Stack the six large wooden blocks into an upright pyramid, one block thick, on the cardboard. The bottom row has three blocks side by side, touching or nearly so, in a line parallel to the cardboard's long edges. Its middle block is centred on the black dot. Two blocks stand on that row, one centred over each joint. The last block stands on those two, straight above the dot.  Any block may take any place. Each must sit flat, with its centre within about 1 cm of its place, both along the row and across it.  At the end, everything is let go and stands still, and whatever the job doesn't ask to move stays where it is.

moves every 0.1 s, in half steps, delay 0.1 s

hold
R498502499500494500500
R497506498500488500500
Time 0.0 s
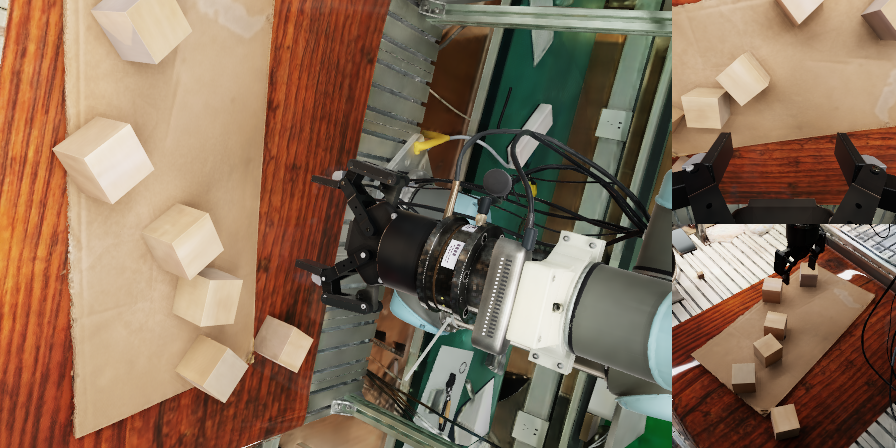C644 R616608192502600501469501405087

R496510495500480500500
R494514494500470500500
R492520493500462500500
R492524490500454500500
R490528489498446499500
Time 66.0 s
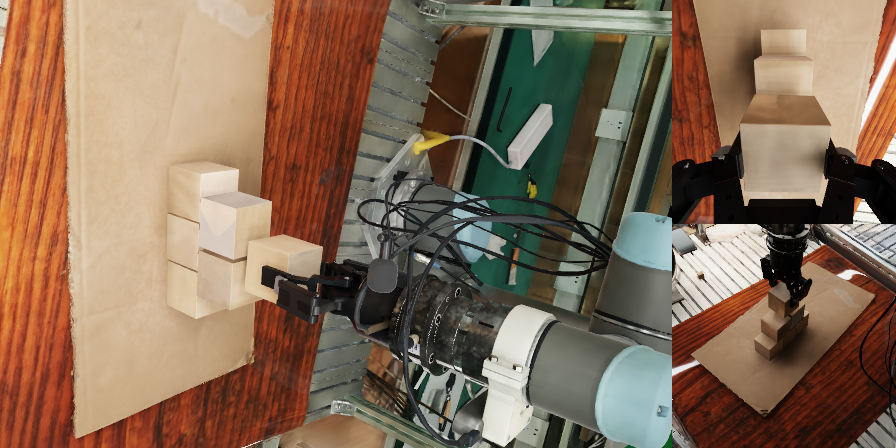C644 R615615176499600500599501484059

hold
hold
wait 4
R499510497500498500490
R498520496500496500490
R498524496
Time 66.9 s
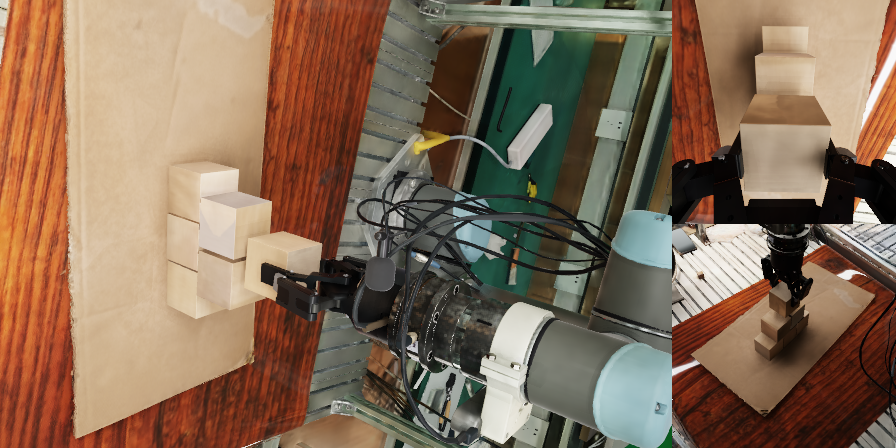C644 R615615176500600500599500485059

R499528497
R500522496
R499516497
R499512497500498500528
R499508497500498500528
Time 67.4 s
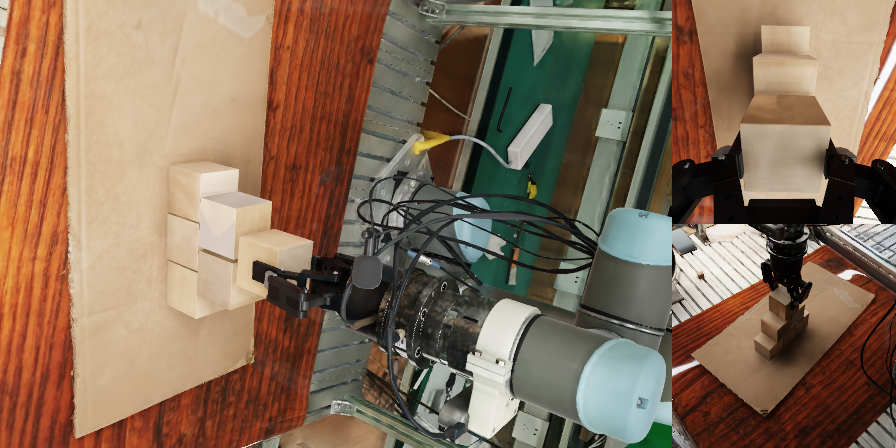C644 R615618176500600500599500487059

R499506497500498500528
R499504497500498500528
R501470498500500500528
R501436498500500500513
R501412498
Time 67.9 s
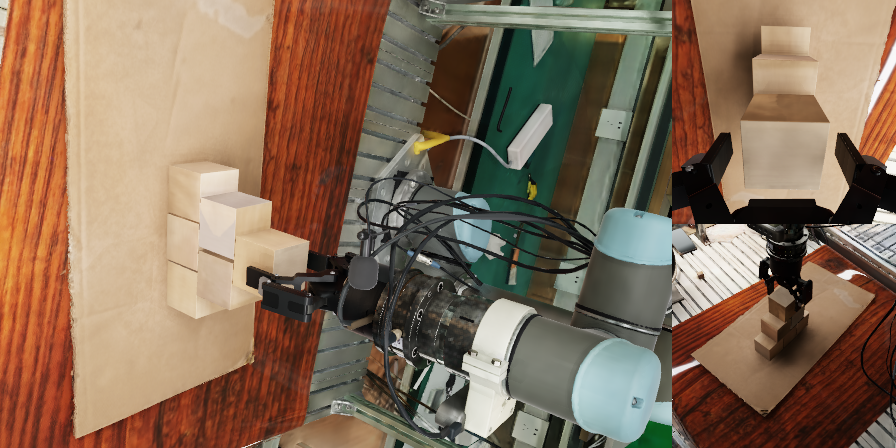C644 R615618176500600500599500487087

R500396500
R500392500
R500392500
R500408500
R500426500
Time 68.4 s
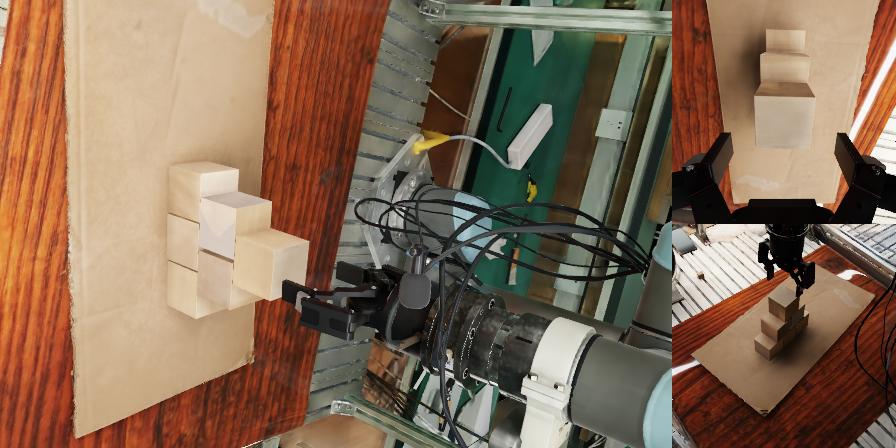C644 R615604176500600500599500487087

R500450500
R500468500
R502482501
R502490501
R502494501
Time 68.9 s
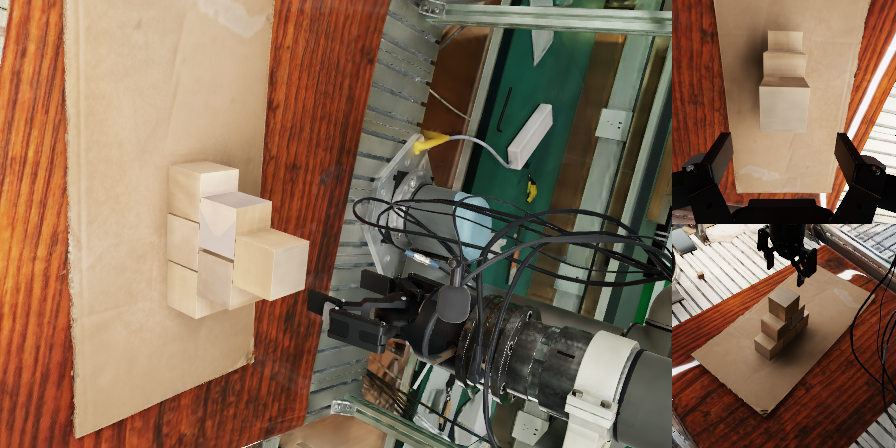C644 R615597176500600500599500487087

hold
hold
hold
hold
hold
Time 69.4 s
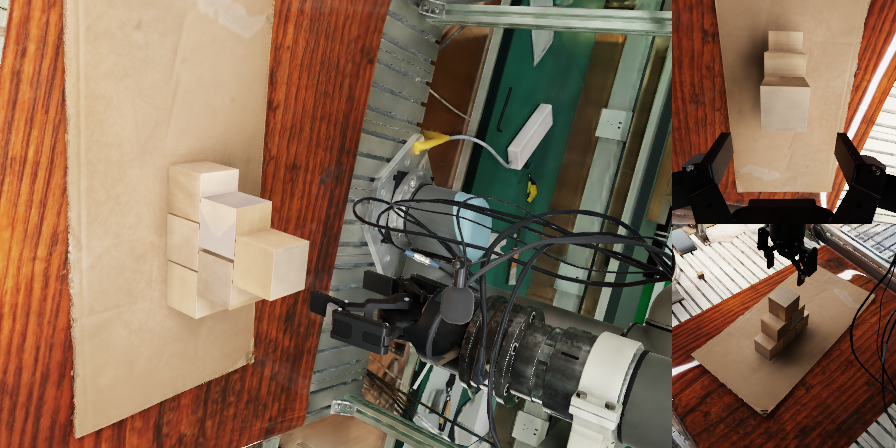C644 R615596176500600500599500487087

hold
hold
hold
hold
hold
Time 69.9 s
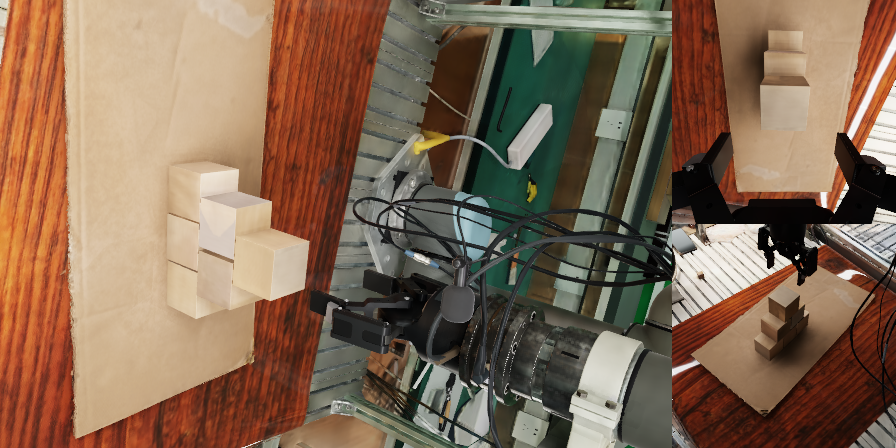C644 R615596176500600500599500487087

hold
hold
hold
hold
hold
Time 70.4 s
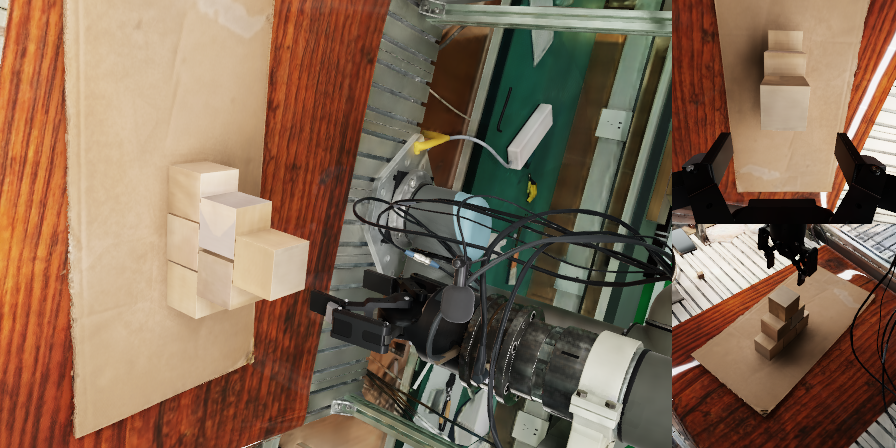C644 R615597176500600500599500487087

done
